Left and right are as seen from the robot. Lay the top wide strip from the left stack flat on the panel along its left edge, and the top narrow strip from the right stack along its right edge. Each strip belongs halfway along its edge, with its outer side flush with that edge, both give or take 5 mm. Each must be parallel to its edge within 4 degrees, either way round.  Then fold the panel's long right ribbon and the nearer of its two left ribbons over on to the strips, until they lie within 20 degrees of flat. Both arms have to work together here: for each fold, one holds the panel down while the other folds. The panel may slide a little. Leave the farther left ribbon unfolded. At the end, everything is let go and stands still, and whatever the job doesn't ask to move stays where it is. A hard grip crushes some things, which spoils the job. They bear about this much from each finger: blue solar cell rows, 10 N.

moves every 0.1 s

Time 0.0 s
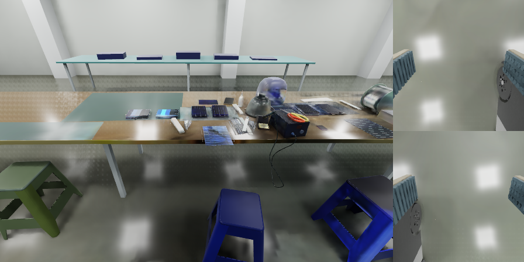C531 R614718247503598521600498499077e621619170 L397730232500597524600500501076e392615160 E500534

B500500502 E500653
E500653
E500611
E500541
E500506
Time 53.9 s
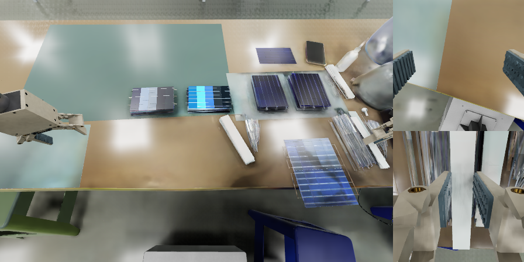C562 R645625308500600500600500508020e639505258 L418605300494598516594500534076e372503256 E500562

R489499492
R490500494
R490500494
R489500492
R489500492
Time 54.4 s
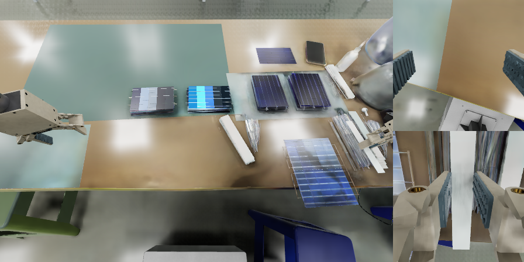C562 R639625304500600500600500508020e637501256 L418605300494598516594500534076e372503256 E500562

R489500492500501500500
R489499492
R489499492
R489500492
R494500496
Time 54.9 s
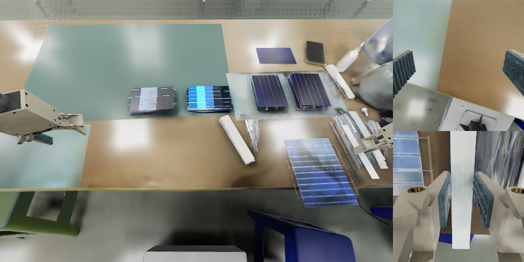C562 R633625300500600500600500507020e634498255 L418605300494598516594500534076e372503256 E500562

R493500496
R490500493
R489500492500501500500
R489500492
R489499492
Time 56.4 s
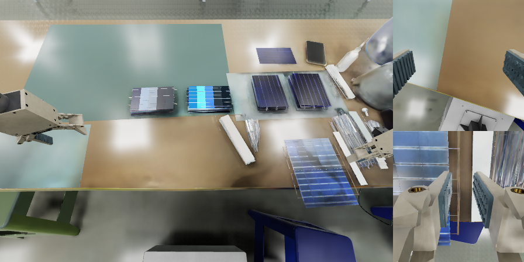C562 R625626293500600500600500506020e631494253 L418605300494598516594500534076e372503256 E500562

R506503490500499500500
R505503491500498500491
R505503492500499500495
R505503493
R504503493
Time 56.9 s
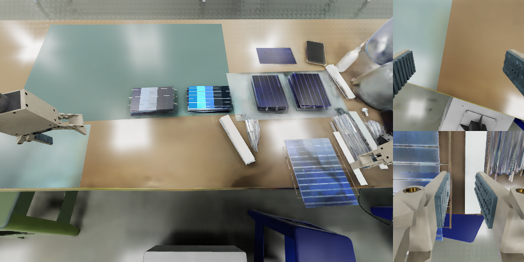C562 R628627288500600500600500508023e634494252 L418605300494598516594500534076e372503256 E500562

R503502494500499500500
R503502495
R503502495
R503501496
R503501496
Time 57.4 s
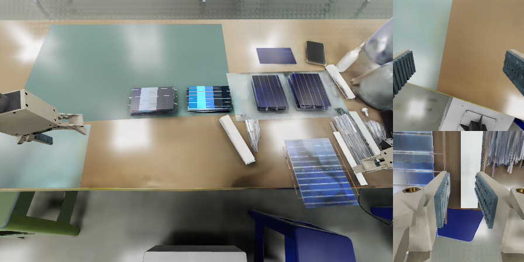C562 R630628285500600500600500509024e636494251 L418605300494598516594500534076e372503256 E500562

R502501498
R501501498500499500505
R501501497500499500505
R502501497
R502501497
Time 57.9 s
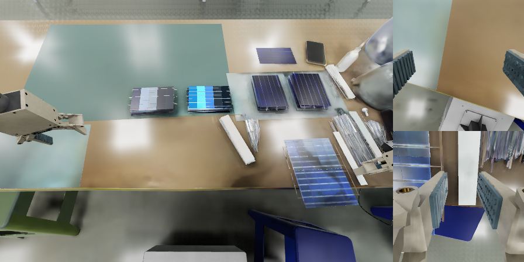C562 R631629284500600500600500509028e637494250 L418605300494598516594500534076e372503256 E500562

R502501498
R502501498
R501501498
R501501498
R501500498
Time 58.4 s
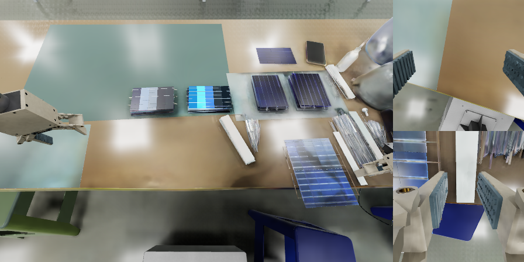C562 R631629283500600500600500509028e638494250 L418605300494598516594500534076e372503256 E500562

R501500498500499500500
R502501498
R502501498
R501501498
R501501498
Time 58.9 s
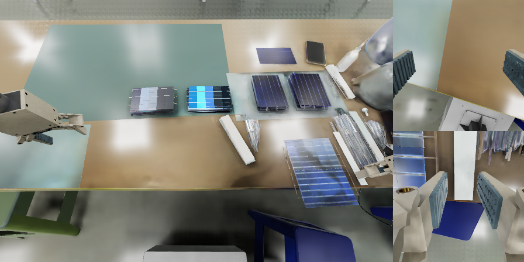C562 R632630282500600500599500510028e638494249 L418605300494598516594500534076e372503256 E500562

R501501498
hold
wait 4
R500501500
R500502500
R500502499
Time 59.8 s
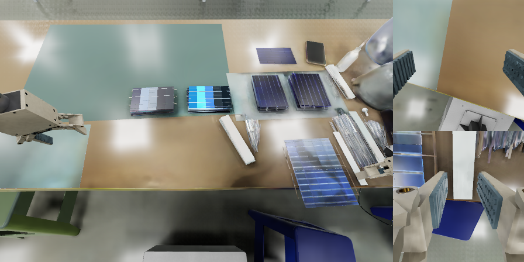C562 R632630281500600500599500510028e639494249 L418605300494598516594500534076e372503256 E500562

R500502500
R500502500
R500503500
R500503500
R500502500
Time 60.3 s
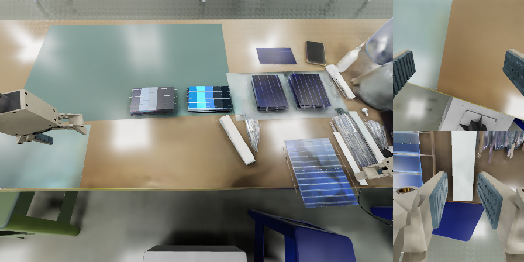C562 R632632281500600500599500510028e639495250 L418605300494598516594500534076e372503256 E500562

R500502500
R500502500
R500503500
R500503500
R500502500
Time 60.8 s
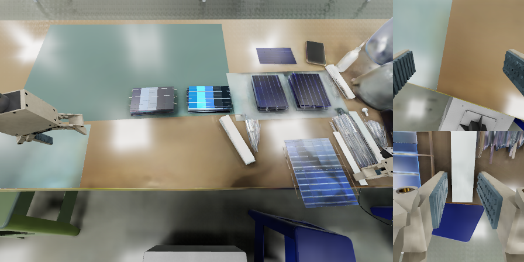C562 R633633281500600500599500510028e639496251 L418605300494598516594500534076e372503256 E500562

R500502500
R500502500
hold
R500502500
R500502500
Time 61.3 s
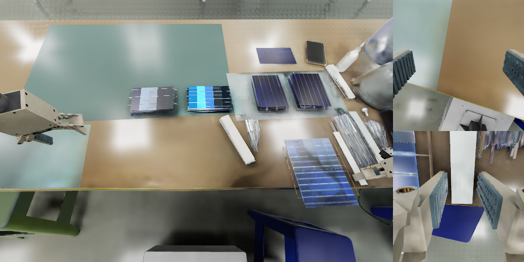C562 R633634281500600500599500510028e639497251 L418605300494598516594500534076e372503256 E500562

hold
R499501500
R499502500
R500502500
hold
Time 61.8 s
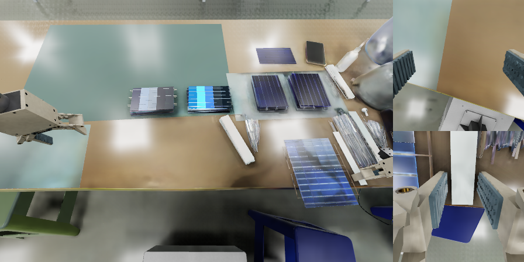C562 R633634281500600501599500510029e639497251 L418605300494598516594500534076e372503256 E500562

R500500500
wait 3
R500500500500500500495
R500500500499499500495
R500500500499499500490
R500500500500500500493
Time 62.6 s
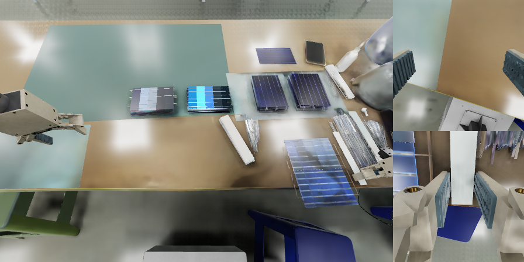C562 R633634281500600500599500511023e639497252 L418605300494598516594500534076e372503256 E500562

R500500500500500500492
R500500500500500500494
R500500500500500500494
R501500500500500500495
R501500500500500500505
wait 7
R500499500
R500498500
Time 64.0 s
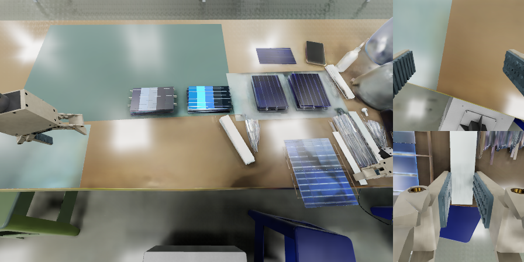C562 R633634281500600500599500511020e639497251 L418605300494598516594500534076e372503256 E500562

R500498500
R500496500
R500495500
R500496500
R500496500
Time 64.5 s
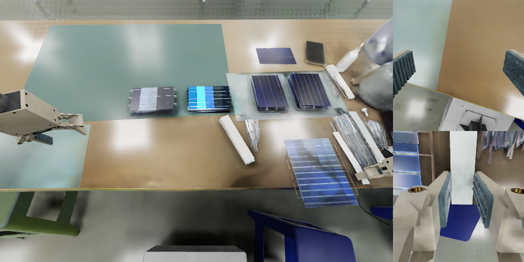C562 R633632281500600500599500511020e639495250 L418605300494598516594500534076e372503256 E500562

R500497500
hold
hold
hold
R499491499
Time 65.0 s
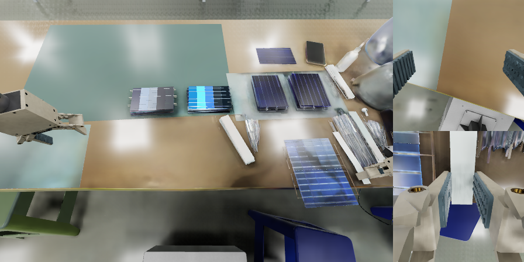C562 R633630281500600500599500511020e639494249 L418605300494598516594500534076e372503256 E500562

R498482499
R495485497
R492492493500501500500
R491495492
R491496493500502500500
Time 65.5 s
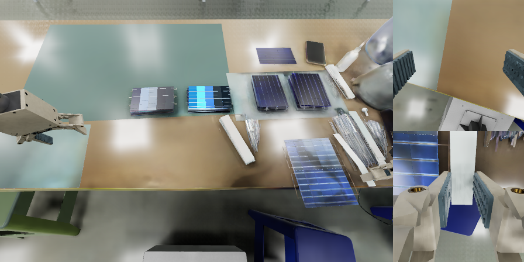C562 R629625278500600500600500509020e636490246 L418605300494598516594500534076e372503256 E500562

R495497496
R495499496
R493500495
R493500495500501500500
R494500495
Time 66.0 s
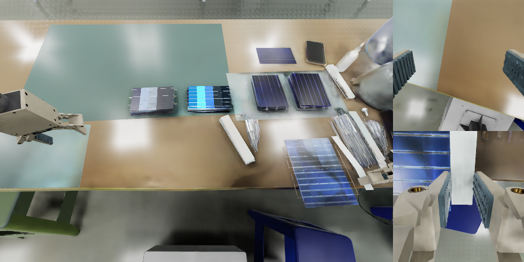C562 R626624276500600500600500508020e634488245 L418605300494598516594500534076e372503256 E500562

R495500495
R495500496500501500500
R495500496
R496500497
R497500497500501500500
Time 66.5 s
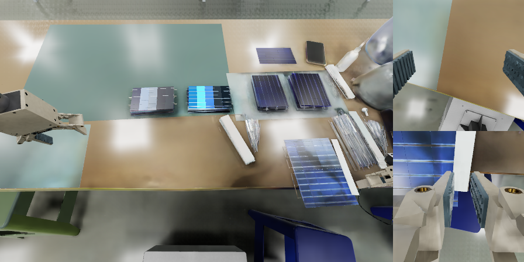C562 R623624274500600500600500506015e633487245 L418605300494598516594500534076e372503256 E500562

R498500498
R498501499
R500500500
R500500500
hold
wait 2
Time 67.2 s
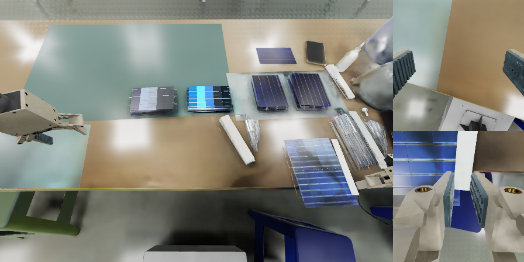C562 R623625273500600500600500506015e632487245 L418605300494598516594500534076e372503256 E500562

R500502506500501500514
R500503512
R500503512500501500500
R501503510500502500492
R501503510
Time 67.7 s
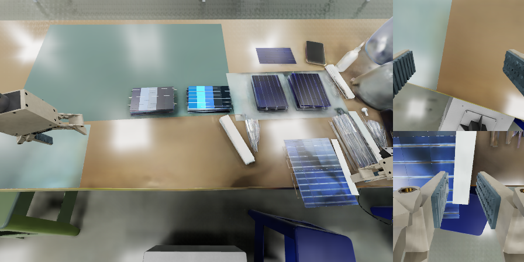C562 R623626279500600500600500503023e632489248 L418605300494598516594500534076e372503256 E500562

R500503510
R500503508500501500505
R500502507500501500506
R500502507
R500502507500501500500
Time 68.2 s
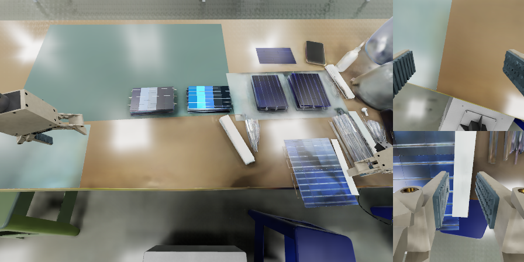C562 R623627283500600500600500502025e631491251 L418605300494598516594500534076e372503256 E500562

R500502506
R500502505
R500501505500501500500
R500501504
R500501503
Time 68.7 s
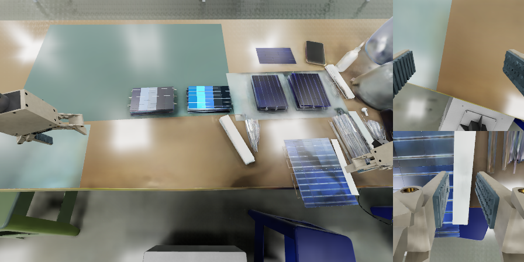C562 R623628285500600500600500500025e630493252 L418605300494598516594500534076e372503256 E500562

R500501503
R500501503
R500501503
R500501503500501500500
R500501502
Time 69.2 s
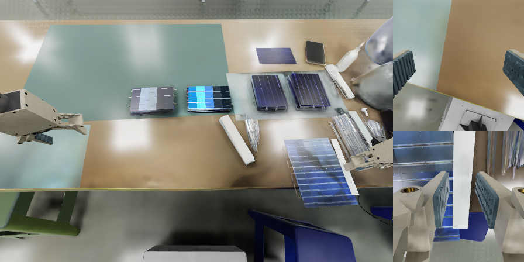C562 R623628287500600500600500500025e630493253 L418605300494598516594500534076e372503256 E500562

R500501502
R500501502
R500501502
R500501503
R500501503
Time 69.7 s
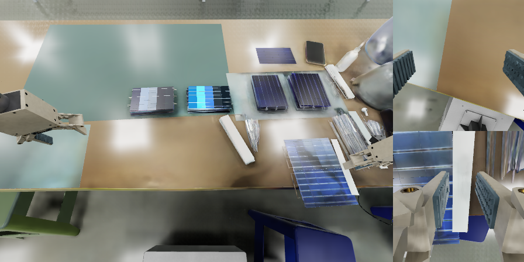C562 R624629288500600500600500499025e630494254 L418605300494598516594500534076e372503256 E500562

R499500502
R499500502
R500501503500501500500
R500501502
hold
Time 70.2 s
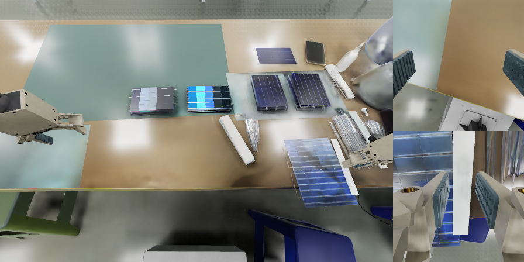C562 R623629289500600500600500499025e630495254 L418605300494598516594500534076e372503256 E500562

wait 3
R500501500
R500502500
R500503500
R500503500
R500502500
R500502500
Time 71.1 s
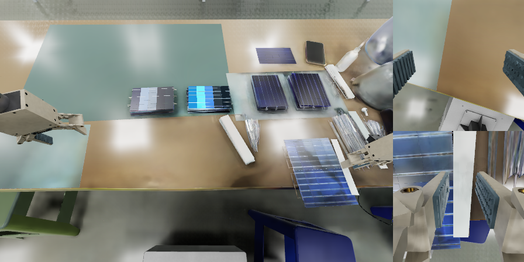C562 R623630289500600500600500498025e630495255 L418605300494598516594500534076e372503256 E500562

R500502501500500500505
R500503501500500500505
R500503500
R500502500
R500502500
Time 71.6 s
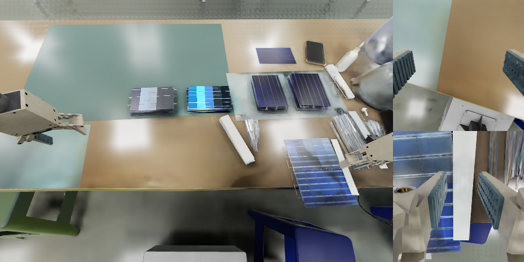C562 R623631289500600500600500498029e630496255 L418605300494598516594500534076e372503256 E500562

R501502500
R501503500
R500503500
R500502500
R500502500
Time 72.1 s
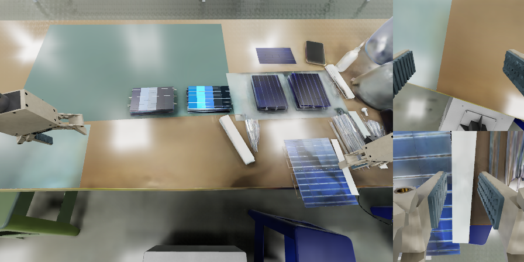C562 R624632289500600500600500498029e630497256 L418605300494598516594500534076e372503256 E500562

R500503500
R500502500
R500501500
R500502500
hold
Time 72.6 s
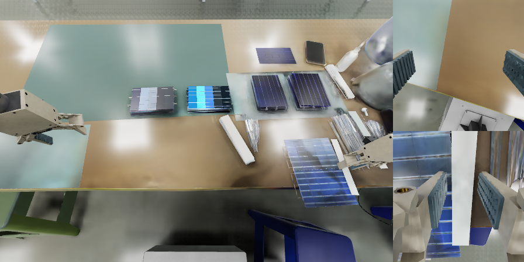C562 R624633289500600500600500498029e630498257 L418605300494598516594500534076e372503256 E500562

hold
R500501500
hold
R500502500
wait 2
R500501500
R500502500
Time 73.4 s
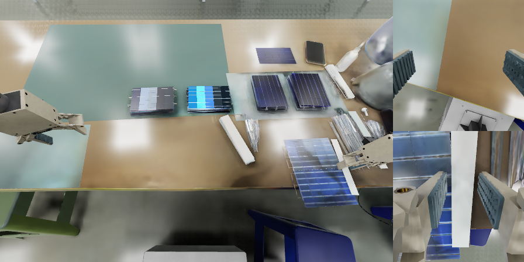C562 R624634289500600500600500498029e630498257 L418605300494598516594500534076e372503256 E500562

hold
R500500500
hold
R500499500
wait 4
R500500500500500500494
R500500500500501500494
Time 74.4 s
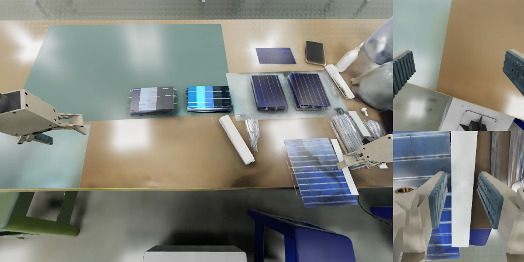C562 R623634290500600500600500498027e630498257 L418605300494598516594500534076e372503256 E500562

R500500500500501500490
R500500500500500500493
R500500500500500500488
R500500500500500500491
R500500500500500500494
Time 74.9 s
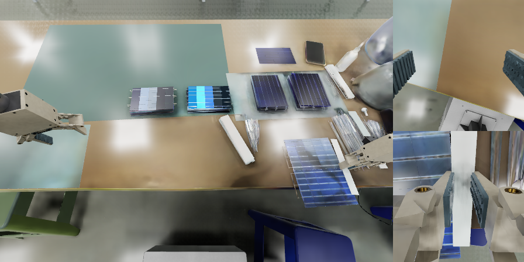C562 R623633290500600501600500498015e630498257 L418605300494598516594500534076e372503256 E500562

hold
hold
hold
R500500500499500500507
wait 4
R498499499
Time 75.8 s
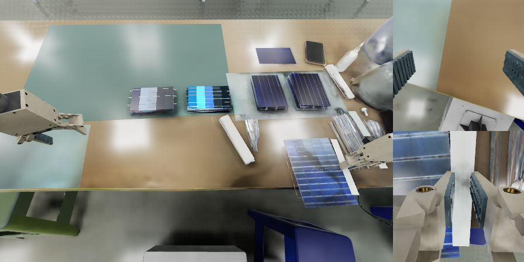C562 R623633289500600500600500498014e630498257 L418605300494598516594500534076e372503256 E500562

R497498498500499500500
R496499499
R496500499500498500500
R497500498
R497500499
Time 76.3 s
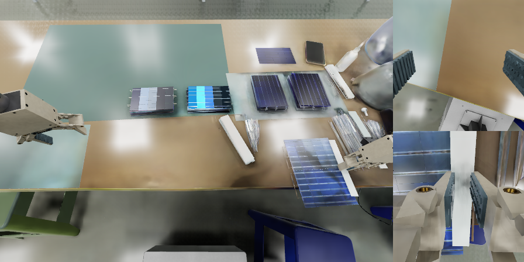C562 R622633289500600500600500500014e629497257 L418605300494598516594500534076e372503256 E500562

hold
R498500499500499500500
R498500499
R498500499500499500500
R498500499
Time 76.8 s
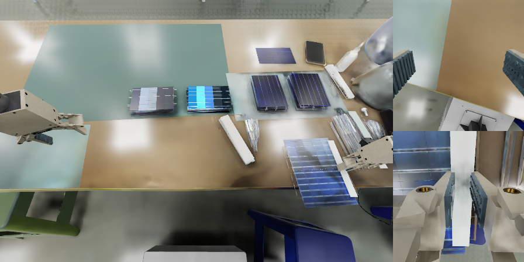C562 R621633288500600500600500502014e629497257 L418605300494598516594500534076e372503256 E500562

R497500499500499500500
R497500499
R498500500500499500500
R498501500
R498501499500499500500
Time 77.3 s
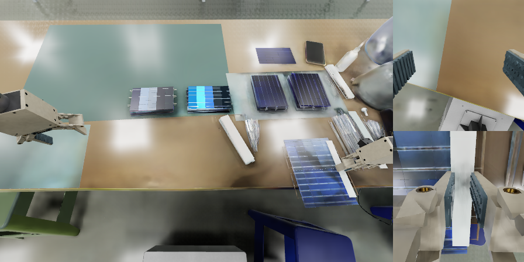C562 R620633288500600500600500503014e628497257 L418605300494598516594500534076e372503256 E500562

R498501499
R498501499500499500500
hold
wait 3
R499500500
R498500500500499500500
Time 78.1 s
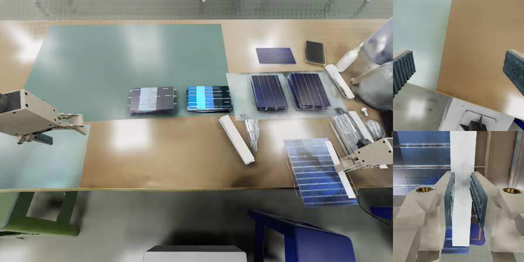C562 R619633287500600500600500505014e628497257 L418605300494598516594500534076e372503256 E500562

R499500500500499500514
R500500500500500500505
hold
hold
hold
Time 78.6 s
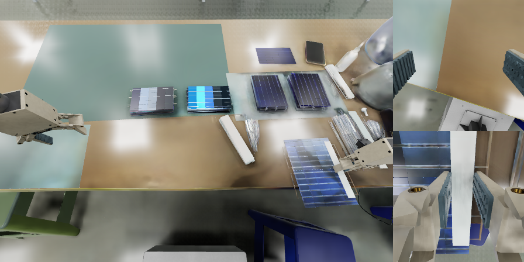C562 R619633287500600500600500505020e628497257 L418605300494598516594500534076e372503256 E500562

hold
hold
R500500499500500500504
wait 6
R500499500
R500491500
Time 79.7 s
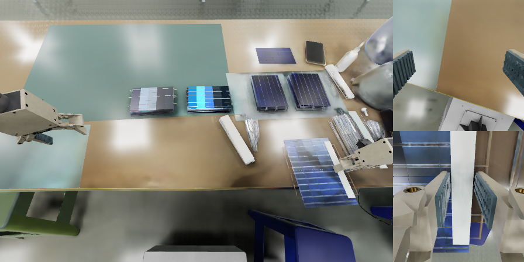C562 R619633287500600501600500505023e628497257 L418605300494598516594500534076e372503256 E500562

R499484500
R500476496500500500493
R501470491500500500493
R502469489500500500486
R502470488500500500490
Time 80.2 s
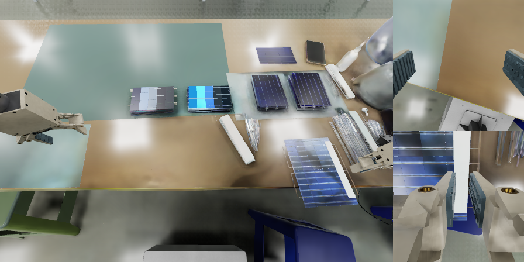C562 R619618283500600500600500505009e627486247 L418605300494598516594500534076e372503256 E500562

R501477491500500500487
R501484494501500500494
R501492497
R500498500
hold
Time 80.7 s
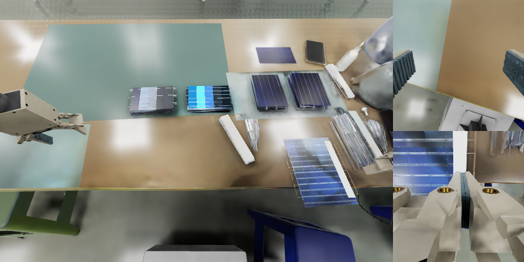C562 R619613280500600500600500505000e627482241 L418605300494598516594500534076e372503256 E500562

hold
B500502494
B500503488
B500504483
B499505481
B499505479
B499505479
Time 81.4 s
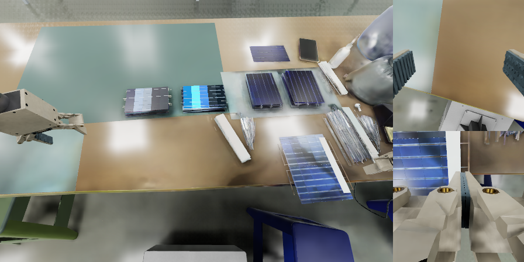C562 R616618282500600500600500504000e623487243 L415609304494598516594500533076e368508261 E500562

B498505479
B498505479
B498505478
B497505478
B497505478
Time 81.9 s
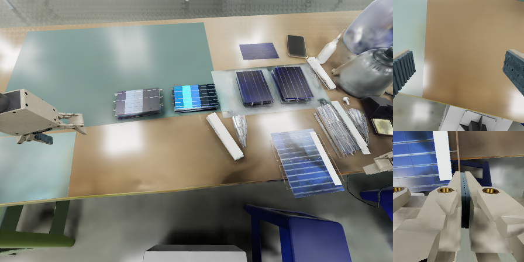C562 R616610281500600500600500504000e624479242 L415602303494598516594500533076e368500260 E500562

B497505478
B497505479
B498505479
B498505479
B498506479
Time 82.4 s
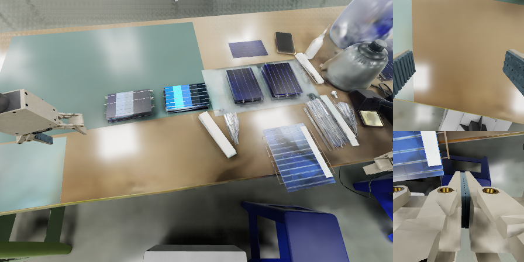C562 R620613281500600500600500506000e628482241 L419605299494598516594500535076e373503255 E500562

B497506479
B497506479
B497505479
B497505478
B497505478
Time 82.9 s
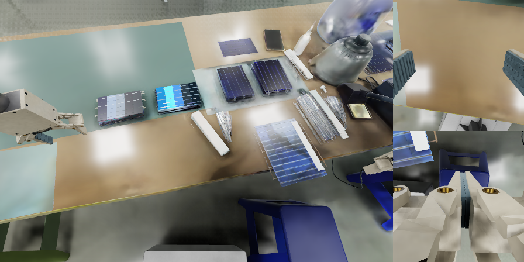C562 R616614280500600500600500504000e623483240 L415606302494598516595500533076e368504259 E500562

B497505478
B498505479
B498505479
B498505479
B497505479
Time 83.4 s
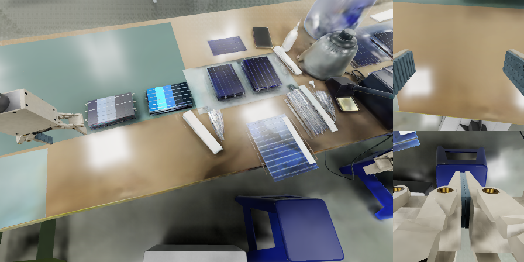C562 R616613280500600500600500504000e624482240 L415605300494598516594500533076e368503258 E500562

B497505479
B497505479
B497505479
B497505478
B497505478
